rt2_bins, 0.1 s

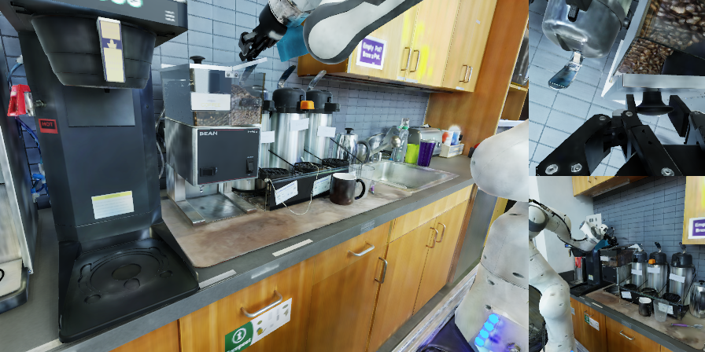R 608 169 466, 90 -8 -43, -6 95 -31, 36. Camera -27 610 350, 75 -60 -28, -62 -78 4

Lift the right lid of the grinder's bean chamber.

0 128 133 133 105 129 128 255
